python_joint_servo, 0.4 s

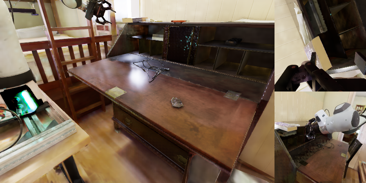R joints -1 -1 26 -130 -102 140 51, 628 172 281, 87 -30 -40, -28 37 -88, 71. Camera -38 -641 274, 65 59 -48, 66 -75 -2
arm.servo_j([-0.026, -0.011, 0.453, -2.272, -1.772, 2.440, 0.893])
arm.gripper.move(0.071)

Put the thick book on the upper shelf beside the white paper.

arm.servo_j([-0.035, 0.149, 0.446, -2.239, -2.342, 2.271, 1.123])
arm.gripper.move(0.070)
